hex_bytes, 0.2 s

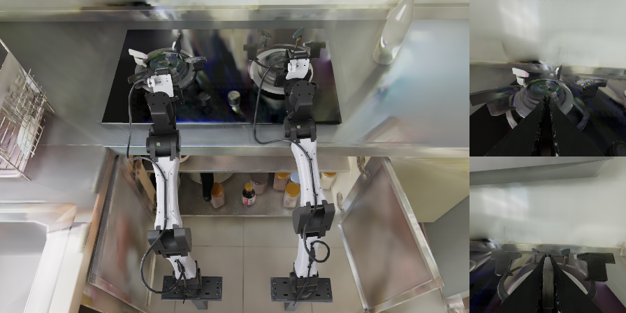R 142 723 801, -9 -26 96, 100 1 10, 6. L -228 758 741, -12 1 99, 99 0 12, 6. Camera 1218, -2 85 52, 100 2 0

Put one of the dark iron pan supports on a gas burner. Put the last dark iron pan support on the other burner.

7608048357F476E806FFF6F88258107E672A80CFFF
